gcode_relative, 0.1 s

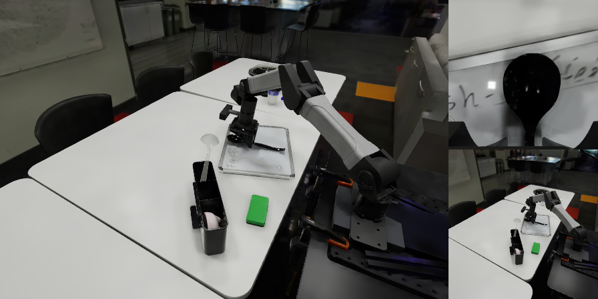R 399 -312 29, 12 0 -99, 10 -99 1, 43. Camera 152 490 591, 34 -74 -58, -90 -43 1

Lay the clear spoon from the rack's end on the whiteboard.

G91 G1 X-0.1 Y-0.5 Z0.5 A0.0 B0.0 C0.0 S43.3
